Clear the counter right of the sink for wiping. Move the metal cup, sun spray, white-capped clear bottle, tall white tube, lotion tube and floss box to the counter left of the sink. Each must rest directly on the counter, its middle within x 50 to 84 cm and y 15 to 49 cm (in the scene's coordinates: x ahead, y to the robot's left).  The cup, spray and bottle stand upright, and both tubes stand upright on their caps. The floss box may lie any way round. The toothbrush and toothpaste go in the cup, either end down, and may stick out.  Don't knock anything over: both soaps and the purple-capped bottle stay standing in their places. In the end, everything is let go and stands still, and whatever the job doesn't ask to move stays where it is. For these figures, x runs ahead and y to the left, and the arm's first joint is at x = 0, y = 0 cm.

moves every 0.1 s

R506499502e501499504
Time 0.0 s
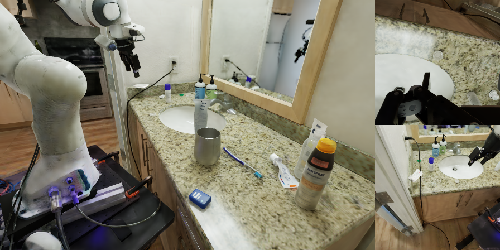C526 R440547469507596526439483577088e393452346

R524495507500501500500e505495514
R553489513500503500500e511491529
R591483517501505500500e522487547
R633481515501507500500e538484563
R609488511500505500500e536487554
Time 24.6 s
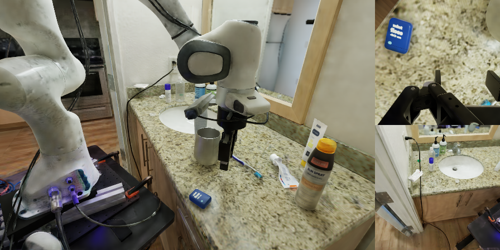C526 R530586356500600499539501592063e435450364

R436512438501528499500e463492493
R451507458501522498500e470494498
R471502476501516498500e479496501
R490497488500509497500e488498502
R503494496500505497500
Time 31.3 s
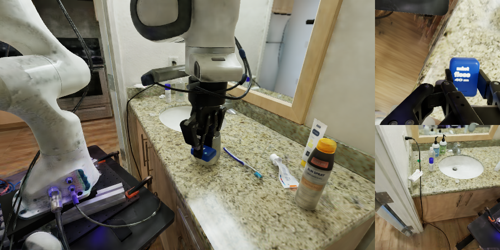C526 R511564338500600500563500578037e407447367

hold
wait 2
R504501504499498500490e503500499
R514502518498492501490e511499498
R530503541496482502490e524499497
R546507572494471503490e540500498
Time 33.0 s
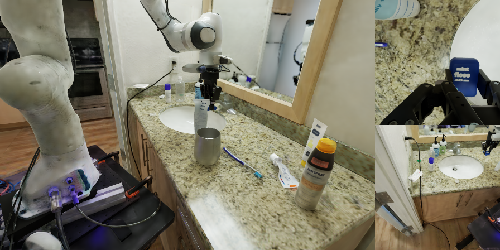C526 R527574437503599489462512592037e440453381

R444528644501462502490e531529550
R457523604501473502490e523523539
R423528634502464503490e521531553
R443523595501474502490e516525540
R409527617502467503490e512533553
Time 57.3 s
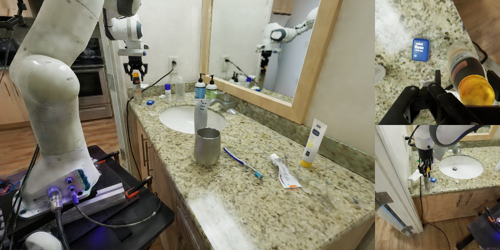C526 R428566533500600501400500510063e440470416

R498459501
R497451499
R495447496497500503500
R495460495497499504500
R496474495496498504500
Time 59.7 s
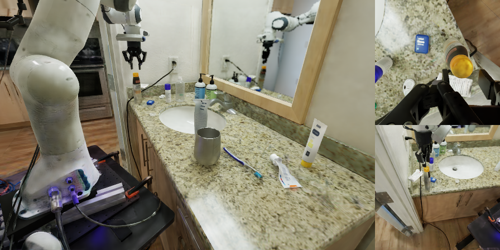C526 R428549533499600499401499510045e438467413

R581510457496519492500e497479471
R626513423493532489500e493467454
R603508431495527491500e491470458
R621503403495536490500e482463446
R577499428499526491500e480471459
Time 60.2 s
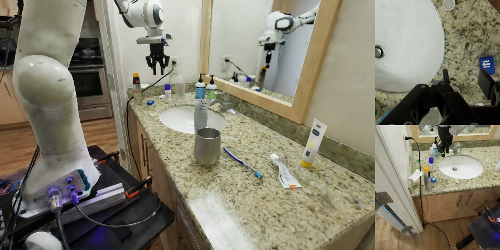C526 R463553513503599489407507536045e440462404

R600496393499537490500e470465445
R568496418501529492500e472473457
R589492376502541492500e462470443
R559493407503531493500e468477456
R569489369505543494500e456476444
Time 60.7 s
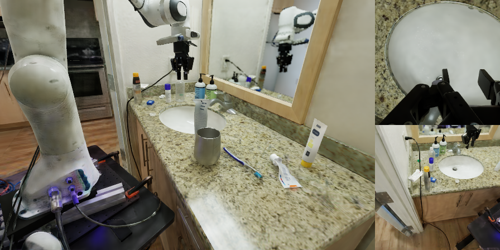C526 R500551473504598483434515573045e432453388

R542492405505532494500e463482458
R543490374508542495500e451483449
R533491359511548495500e441486445
R520494390510538496500e450490456
R509495393512537496500e446493457
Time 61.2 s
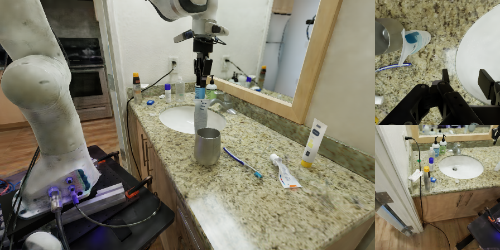C526 R516548426498599489478510597045e420448372

R496498414513533496500e448497463
R492501435511527496500e456499470
R493502461508518496500e467500480
R494502485505510495500
R497502500503506496500
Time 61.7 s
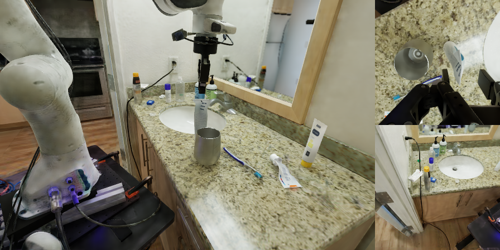C526 R514547405497600498503502600045e409447364

R500502503502504496500
R501502503501503496500
R502502503501503496500
R500501503501502497500
hold
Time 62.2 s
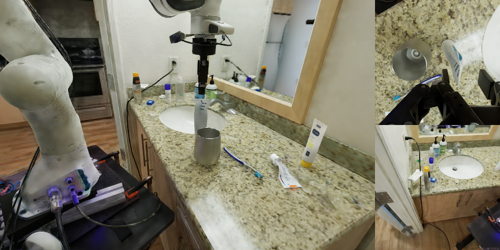C526 R515548406499600500505500600045e408447364

hold
hold
hold
hold
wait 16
R504514499500499500500
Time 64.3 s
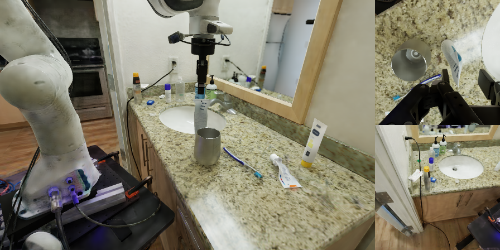C526 R514548406500600500506500600045e407447364

R506529499500497500500
R506537499500496500500
R504538498500496501500
R502533497
R501523497
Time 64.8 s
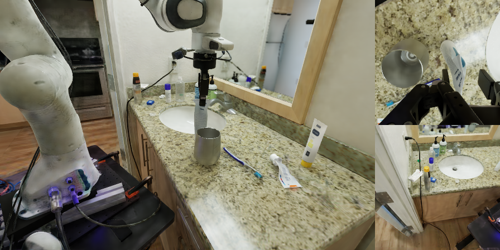C526 R516559407499600500504500600045e413447366

R500515497
R500508497
R499504497
R499502496500499499460
R499502496500499499460
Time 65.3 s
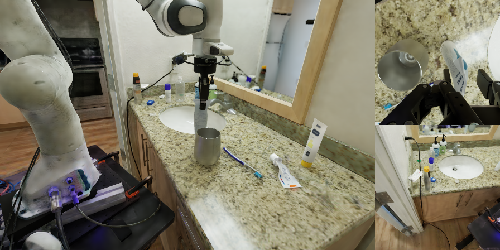C526 R516562407499600500504500600036e415447367

R499502496500499499460
R499501496500499499469
R499501496500499499479
R498501497500499499488
R498501497500499500489
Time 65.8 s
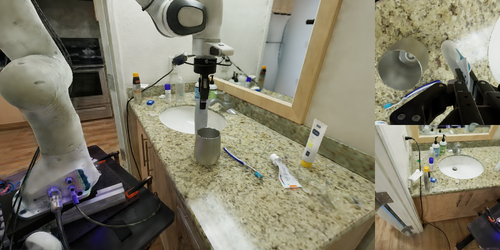C526 R517562406500600500503500600011e415447367

R498501498500499500489
R498501498
R498501499
R498501499
R498501499
R498494500
R499486500
R499474500
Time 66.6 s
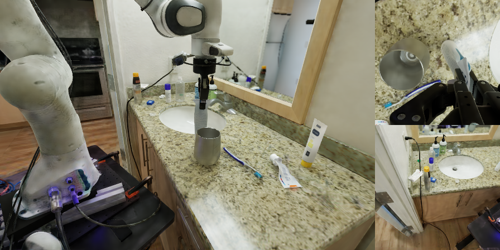C526 R516562406500600500502500600011e414447366

R499461500
R499463501
R501469502
R501479503
R501486503
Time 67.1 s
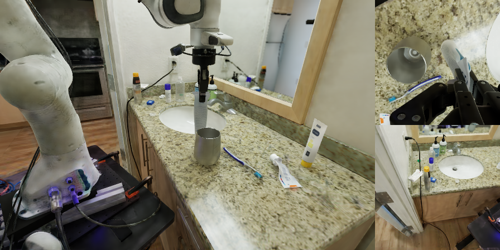C526 R516555405501600500502500600011e410447364

R501488503
R502489503
R502489503
R502492503
R501496502
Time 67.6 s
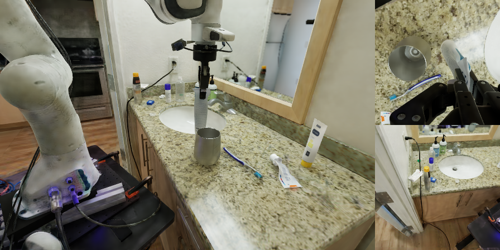C526 R516552406500600500502500600011e410447364

hold
R500502501
R500502501
R500502501
R500502501
R500502501
R500502501
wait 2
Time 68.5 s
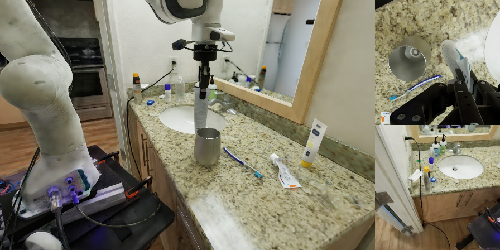C526 R516552406500600499502501600011e411447365

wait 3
R502498508501499499490e502500501
R505495526501494499490e510500504
R507490554501487500490e522500511
R508487587500479500490e536501520
R503485618500471501490e547504533
R491486644499464502490e554508548
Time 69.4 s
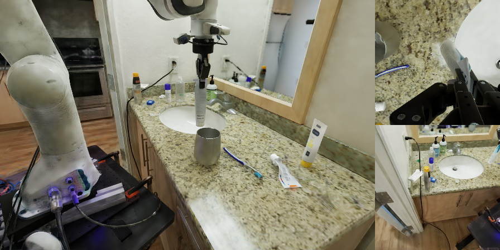C526 R516547432502600501481499598011e417447369

R492492608499473502490e542508541
R480495620499470503490e541513550
R463497631499466503490e537519560
R469497602499473502490e527516549
R446498619499469502490e520522560
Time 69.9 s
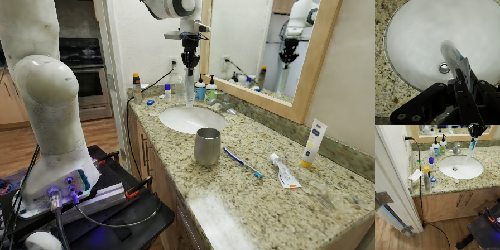C526 R506545473501600502449499586011e429451384

R425501627498465501490e512527569
R443501595498473501490e508523555
R428504597498472501490e501528560
R422507590498472501490e494531559
R414507587499471501490e488533558
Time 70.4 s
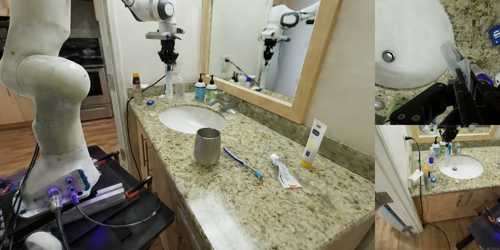C526 R473546516499600501419498559011e429459405

R417508575499475500490e485531552
R440507552499482500490e488525539
R473503528498489500490e494517524
R499500511499494500490
R511497502499497500490
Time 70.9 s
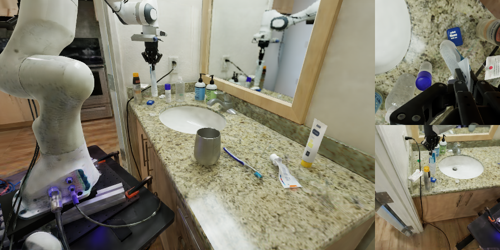C526 R452549533498600501410498544011e425466417

R511497499
R506497499
R503498499
R502499500
hold
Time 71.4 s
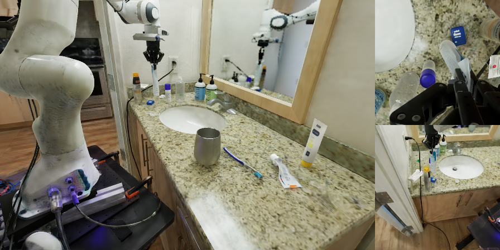C526 R455548533499600500409499542011e426466417

hold
hold
hold
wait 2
R503501511
R506502522500500502490
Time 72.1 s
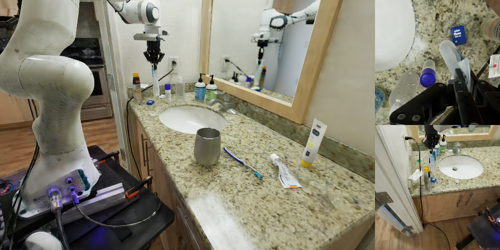C526 R455548534498600500409498542011e426468418

R508508532
R511514538
R510517534
R507516528
R504511519
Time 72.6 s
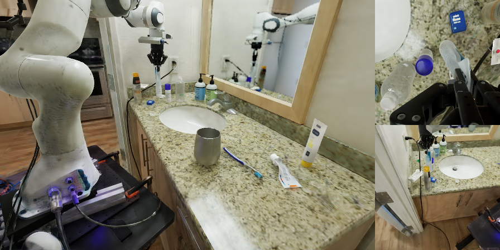C526 R458553543497600500409497542011e429477427

R502505513
R501505508
R500507505
R499515503
R499522502
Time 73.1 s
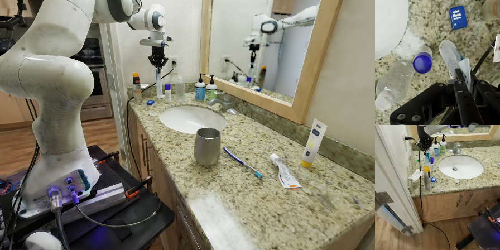C526 R459556545496600499409497542011e430481430

R500522502
R500519503
R500514503
R500509503503500499490
R500505503503500499490
